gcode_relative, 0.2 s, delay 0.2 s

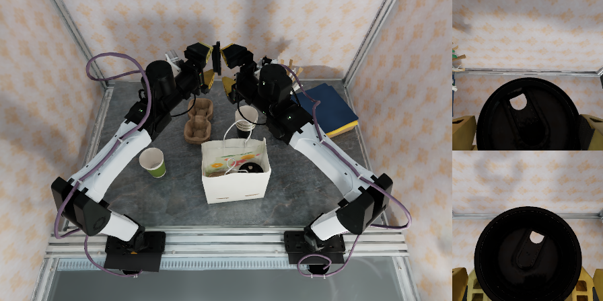R 378 -3 450, 77 64 -3, -2 -2 -100, 92. L 401 29 452, 79 -61 -1, 1 1 100, 72. Camera -176 -15 970, 49 1 -87, 0 -100 -1

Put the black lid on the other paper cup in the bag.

T1 G91 G1 X-7.1 Y-23.7 Z-6.5 A-3.2 B0.2 C0.5 S92.8
T2 G91 G1 X-7.3 Y18.6 Z-5.7 A4.2 B-0.3 C-0.4 S67.3
